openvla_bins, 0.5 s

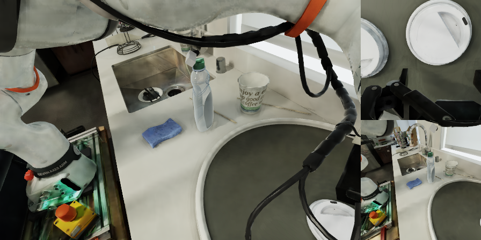R 306 183 261, 16 72 68, 70 -56 43, 88. Camera 415, -18 -72 -67

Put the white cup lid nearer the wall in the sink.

130 144 143 128 128 128 255
